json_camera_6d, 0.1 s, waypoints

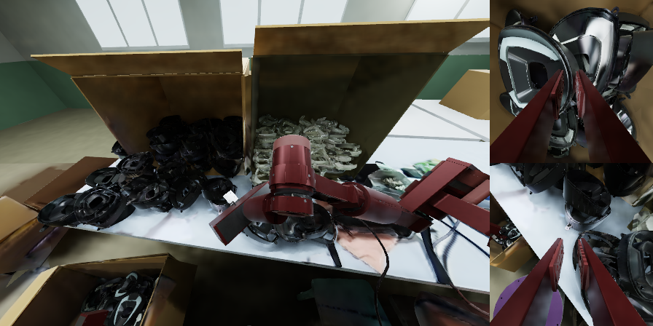R -43 151 436, -34 32 88, 74 -48 47, 15. L -601 768 621, 32 59 74, -5 79 -61, 12. Base. Camera 1306, -2 -74 -67
{"right": {"position": [-0.043, 0.151, 0.436], "rotation": [-0.577, -0.813, 0.074, 0.741, -0.483, 0.466], "gripper": 0.015}, "left": {"position": [-0.601, 0.768, 0.621], "rotation": [0.945, -0.157, -0.288, -0.052, 0.794, -0.605], "gripper": 0.012}, "base": [0.000, 0.000, 0.000]}

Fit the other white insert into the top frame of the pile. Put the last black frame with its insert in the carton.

{"right": {"position": [-0.043, 0.151, 0.436], "rotation": [-0.580, -0.811, 0.077, 0.738, -0.482, 0.472], "gripper": 0.016}, "left": {"position": [-0.601, 0.771, 0.624], "rotation": [0.945, -0.156, -0.287, -0.052, 0.795, -0.604], "gripper": 0.000}, "base": [0.000, 0.000, 0.000]}
